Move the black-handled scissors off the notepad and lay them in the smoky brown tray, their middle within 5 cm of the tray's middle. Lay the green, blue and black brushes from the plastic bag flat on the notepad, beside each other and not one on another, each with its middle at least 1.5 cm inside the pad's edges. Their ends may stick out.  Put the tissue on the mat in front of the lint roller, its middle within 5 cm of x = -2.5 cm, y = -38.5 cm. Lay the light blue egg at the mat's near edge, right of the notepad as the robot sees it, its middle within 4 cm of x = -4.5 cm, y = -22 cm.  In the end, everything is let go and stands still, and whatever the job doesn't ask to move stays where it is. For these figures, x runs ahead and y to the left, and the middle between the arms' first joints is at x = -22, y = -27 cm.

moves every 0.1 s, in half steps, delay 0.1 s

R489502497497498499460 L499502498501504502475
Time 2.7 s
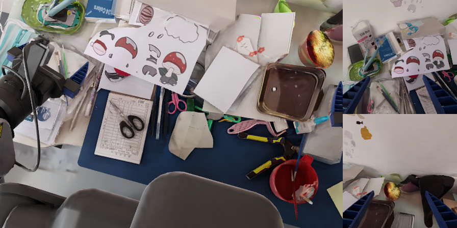C580 R604727308501528596600499499102e568718185 L442730327540559570586502449103e416720221

R479504494493496498460 L501504497499508504475
R452510488486488494460e518486476 L498510494499516509485e441470499
R431514481480482489460e523482472 L500512492498524513500e423458501
R403520471472476484470 L499524484494534523500
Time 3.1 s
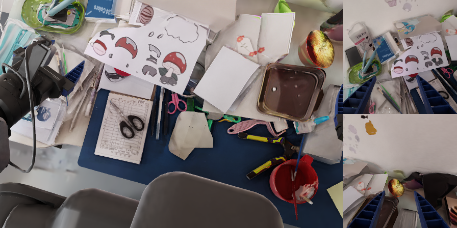C580 R598728307498535594600496504050e569717184 L442731326543561567581506442078e410717222

R387520468467474483486 L501524483495542525500
R379518466467470481500 L501526483496548526500e423442534
R377516469467470481500 L501526483496550528500e418430540
R375518469467470483500 L500532479495550531500
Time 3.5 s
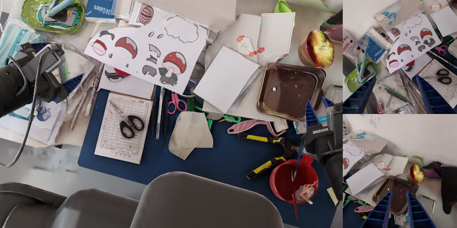C580 R577734299488558581596487524028e573715183 L443735323550571550557517419078e396707227

R374518472469468482500e559492563 L500530479494550529500
R378530471467466481500e570488583 L502526480496552528500e451434559
R381538468466464479500 L501526483496550528500e452424563
R386548470467466481500 L498530480495550531500
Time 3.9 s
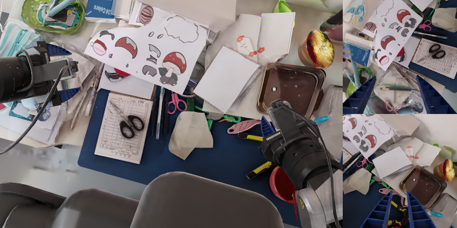C580 R552740292481578560588486546028e584712198 L443741318548582529519523405078e385695238

R400560466465464475500e606386693 L500528481495552531500
R406566468465466475500e540398703 L501526483496552528500e487440573
R412568473467466475500 L502524485496552528500e492436576
R410568473468466476500 L497526482495552531500
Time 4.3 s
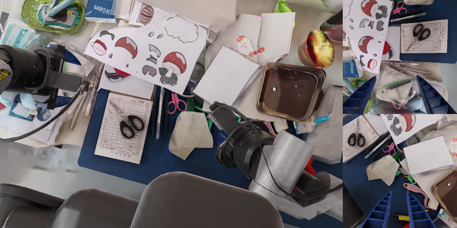C580 R531753284482593533574491567028e598696232 L443747314537592510478520405078e382684252

R404568473466468479500e399476634 L501526483497552530500
R414576478474474483500 L502524485498548528500e520474565
R424586484481480487500 L502520487498546526500e521476561
R445586484487490493500e426514531 L499516490496538522500
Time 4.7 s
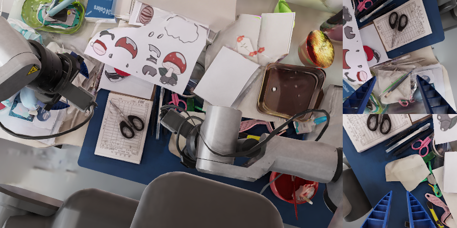C580 R513768279489599509558499581028e581693255 L442753310518598498442509419078e384678265

R462576491e452504521 L502514493497530518500
R485552498 L503510495499518511500e513484527
R491534497 L503506497500512506500e505472522
R496516499e489492512 L498500501501506504500
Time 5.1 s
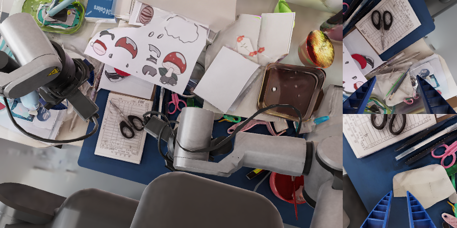C580 R505781277491599505556500583028e572695258 L442756308507600494428500431078e388677272

R499508496e495488512
R501500504
hold
hold
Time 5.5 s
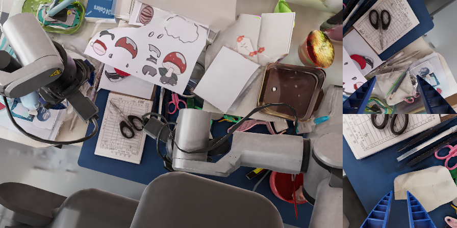C580 R505783277491599505556501583028e571694260 L442755308506600494426500432078e388675273

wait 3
R501504496501496497500
R501508491501492497500
R499506490500494500500
R500506492500494500500e499478517
R501510491500494500500e496474520
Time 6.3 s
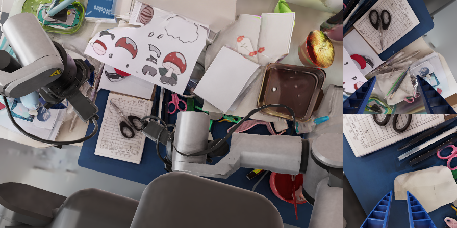C580 R505784275492600505553500585028e570694260 L442755308506600494426500432078e388675273

R505508496501492497500
R503510497
R499512498
R499512498
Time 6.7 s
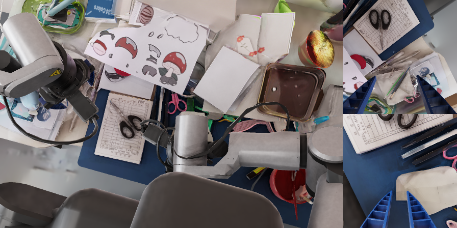C580 R505786275492600505550499587028e570691262 L442755308506600494426500432078e388675273

R499512496e496492508
R499512496e494490508
R501508502
R500508500
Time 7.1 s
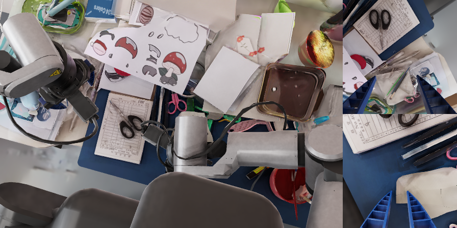C580 R505788274492600505550500587028e569691263 L442755308506600494426500432078e388675273

R499510498
R499512498
R499512496
R500500500
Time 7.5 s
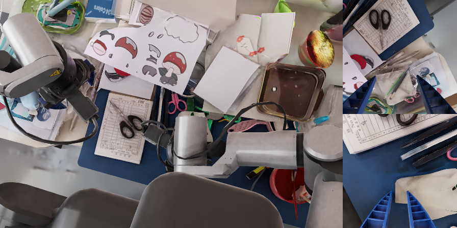C580 R506789275492600506550499587028e568691263 L442755308506600494426500432078e388675273

hold
hold
R502498499
R502496499
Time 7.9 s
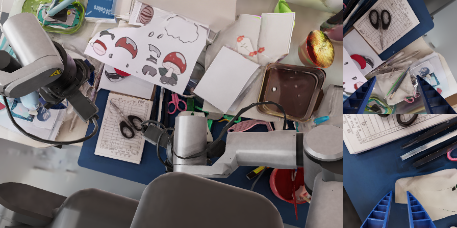C580 R505789275492600505550499587028e568691263 L442755308506600494426500432078e388675273

hold
hold
hold
hold
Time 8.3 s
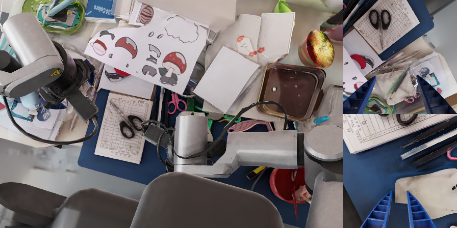C580 R506789275492600505550499587028e569691263 L442755308506600494426500432078e388675273

hold
hold
R498500501502500499477
R498502501500500500477
R497502499500500500488
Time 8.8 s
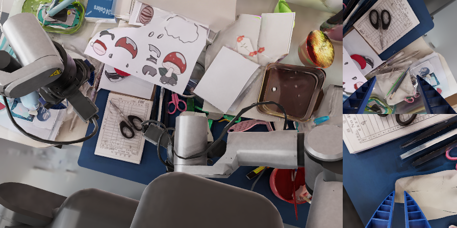C580 R506789275492600506550499587013e569691263 L442755308506600494426500432078e388675273

hold
hold
hold
hold
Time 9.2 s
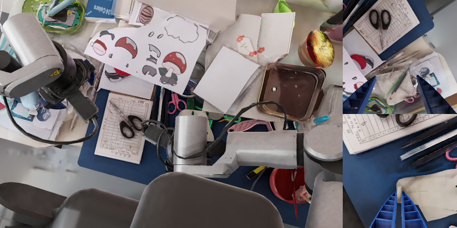C580 R506789275492600506550499587008e568691263 L442755308506600494426500432078e388675273

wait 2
R504490492
R507482487500498500500
R518462476500492500500
R527446466500490500500
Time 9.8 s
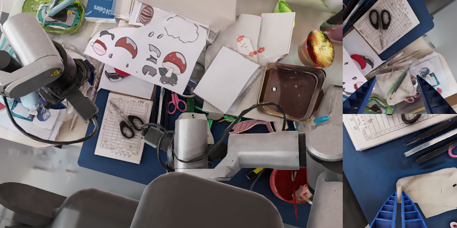C580 R506786272492600505548499587008e571690263 L442755308506600494426500432078e388675273

R543454451501488502500
R556468443501488502500
R570490435498488501500e565472480
R572504434498488501500e564478470
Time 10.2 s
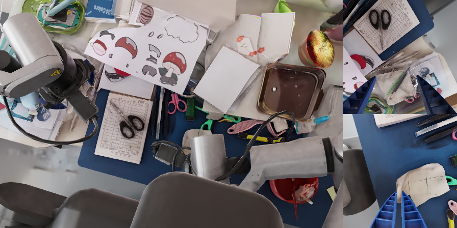C580 R515779262491599505541499591008e581685261 L442755308506600494426500432078e388675273

R573520438497490499500
R566532436497490499500
R547538448
R532538461e532534446
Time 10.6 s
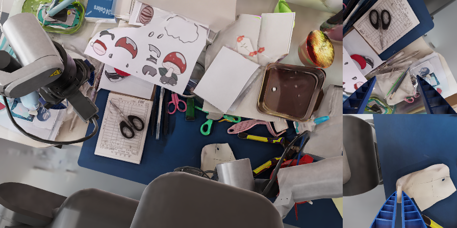C580 R528783251491599504534499594008e591684254 L442755308506600494426500432078e388675273

R518530478e523534451
R514524483
R505512496
R504506499
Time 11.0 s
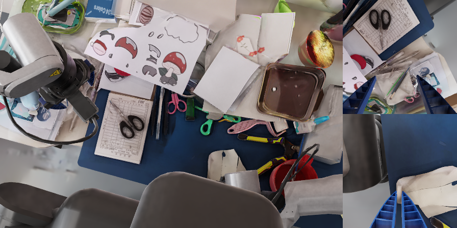C580 R531788247491600503533500594008e595688247 L442755308506600494426500432078e388675273

hold
hold
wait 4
R503500501500502500522
R501500502500500500522
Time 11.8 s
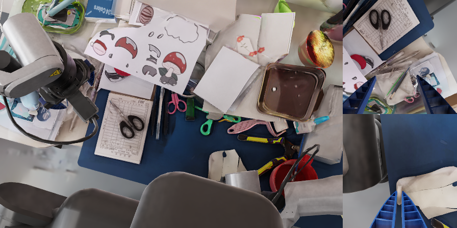C580 R531789246491600503534500594011e595689247 L442755308506600494426500432078e388675273

R501500502500500500515
hold
hold
hold
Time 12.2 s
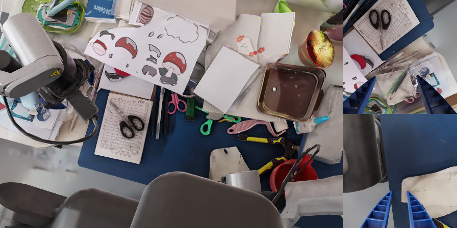C580 R532789246491600503534500594029e595688247 L442755308506600494426500432078e388675273

hold
R498496501 L505504496
R499492503 L511508495
R499468503 L527516487
R502446506e518480497 L538522482e517500522
R514416519501504504500e535452491 L556530472e526508530
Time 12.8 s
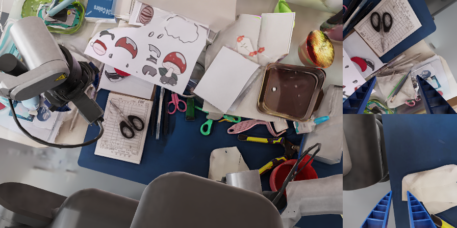C580 R532785246491600503534500594029e597686247 L446758306506600494427500432078e390677274

R525396528502510506500 L562536470
R552394553509516508500 L579544463
R569400567510522512500 L582548460497500499500
R583406573509526510500 L574554462e551538528
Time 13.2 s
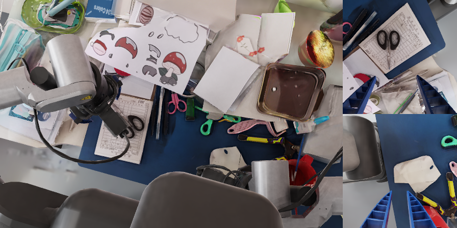C580 R539766252486599504542502591029e606671242 L459766300506600494427500431078e397684279

R582406575511526509500 L563560468e548528527
R573418567511522509500 L542554479
R564430560509520508500 L532548482
R546452542505516503500 L518534490
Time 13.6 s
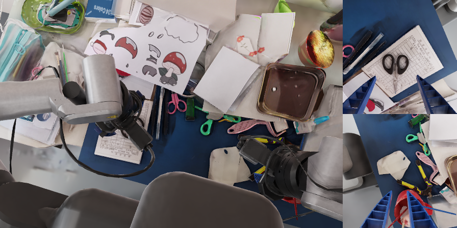C580 R553749264479597511556502583029e616650227 L471776295506600494427500432078e405691283

R530468529504510501500 L512522490e512494513
R512486511 L503510497e507486515
R506496506 L497502503
hold
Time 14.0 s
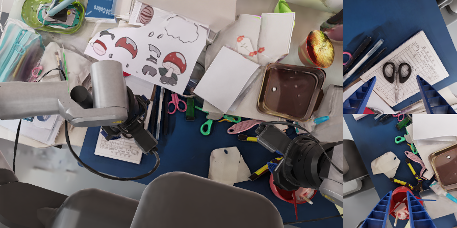C580 R558743269479597514561501580029e617644221 L473780293506600493427500432078e408691285

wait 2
L500504500
L500508500
L502510499500502500500
L501510497e505490511
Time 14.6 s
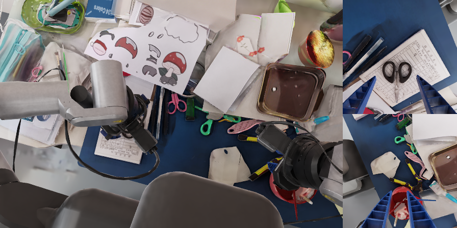C580 R558743269479597515560501580029e617644221 L473781294506600493427500432078e408691285

L499510498e506488513
L497508503
L498508501500502500500
L502510499
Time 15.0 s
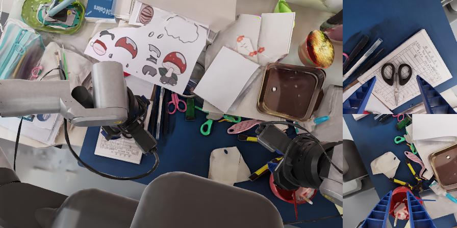C580 R558743269479597515560501580029e617644221 L473783294506600493426500432078e409690286

L502508499
L501508497
L499510498e506494506
L499508498e505492509
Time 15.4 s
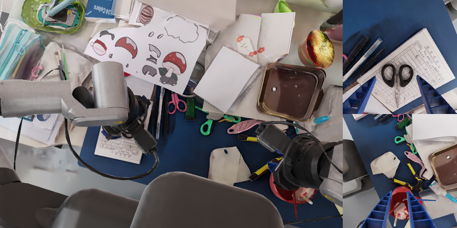C580 R558743269479597515560501580029e617644221 L473784294506600493426500433078e409691286

L499504503
L500506500
L500508500
L501510497
